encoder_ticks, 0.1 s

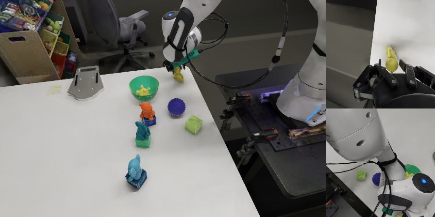R joints -14 52 -32 -116 23 158 23, 341 -455 62, -21 -18 -96, 96 16 -24, 63. Camera 611 400 726, -14 -66 -74, -98 21 0
1892,2643,1689,725,2308,3847,2312,63

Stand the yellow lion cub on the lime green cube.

1881,2667,1695,749,2315,3861,2325,24
